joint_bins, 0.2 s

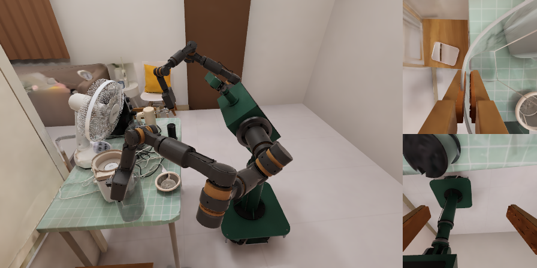R joints 67 75 145 78 137 -83 -130, 536 -255 192, -31 2 -95, -6 -100 0, 72. L joints -79 49 30 -92 -105 73 -42, 724 423 197, 34 -1 -94, -5 -100 -1, 3. Base. Head 8 52. Camera 456 931 808, -7 -82 -56, -100 8 0

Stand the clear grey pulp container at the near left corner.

128 128 128 128 128 128 128 253 117 113 126 90 134 133 103 0 128 128 128 128 128
